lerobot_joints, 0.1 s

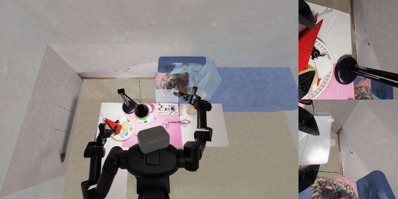R joints -28 -32 6 -68 -45 51 36, 591 -266 108, 59 64 -49, 29 -73 -61, 63. L joints 55 22 43 -152 42 55 -9, 274 370 160, 69 -10 -71, -14 -99 0, 91. Camera 80 8 1394, 32 0 -95, -2 -100 -1
{"right_j1.pos": -27.8, "right_j2.pos": -32.2, "right_j3.pos": 6.3, "right_j4.pos": -68.1, "right_j5.pos": -45.1, "right_j6.pos": 51.2, "right_j7.pos": 36.3, "right_grip.pos": 68, "left_j1.pos": 55.4, "left_j2.pos": 21.9, "left_j3.pos": 43.4, "left_j4.pos": -151.6, "left_j5.pos": 41.9, "left_j6.pos": 55.1, "left_j7.pos": -9.0, "left_grip.pos": 99}

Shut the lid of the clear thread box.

{"right_j1.pos": -20.2, "right_j2.pos": -38.2, "right_j3.pos": 7.8, "right_j4.pos": -79.6, "right_j5.pos": -42.7, "right_j6.pos": 43.5, "right_j7.pos": 42.5, "right_grip.pos": 75, "left_j1.pos": 55.4, "left_j2.pos": 21.9, "left_j3.pos": 43.4, "left_j4.pos": -151.6, "left_j5.pos": 41.9, "left_j6.pos": 55.1, "left_j7.pos": -9.0, "left_grip.pos": 98}
